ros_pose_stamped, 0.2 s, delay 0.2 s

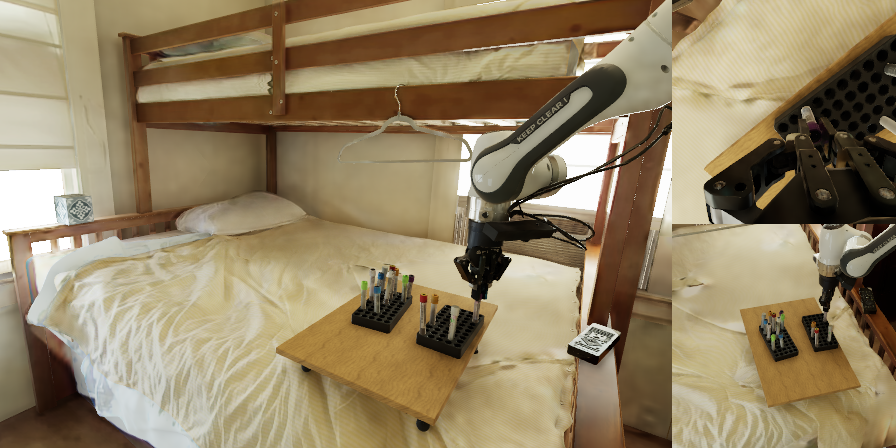R 501 -160 301, -2 1 -100, 47 88 0, 16. Camera 194 599 617, 69 -69 -22, -70 -71 3
pose: {position: {x: 0.5007, y: -0.1600, z: 0.3007}, orientation: {x: -0.243, y: -0.970, z: -0.001, w: 0.011}}
gripper: {position: 0.0155}

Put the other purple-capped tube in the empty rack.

pose: {position: {x: 0.5032, y: -0.1619, z: 0.2907}, orientation: {x: -0.243, y: -0.970, z: 0.002, w: 0.003}}
gripper: {position: 0.0000}
